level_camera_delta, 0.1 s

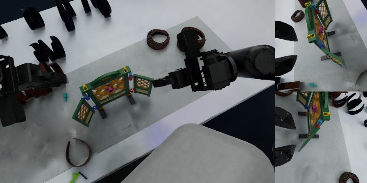R 83 583 281, -45 84 30, 85 29 44, 38. L -274 542 255, 31 90 30, -92 37 -15, 34. Camera 872, 0 93 38, 100 0 0

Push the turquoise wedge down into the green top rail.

R500500500500500500501 L478510496495481497501
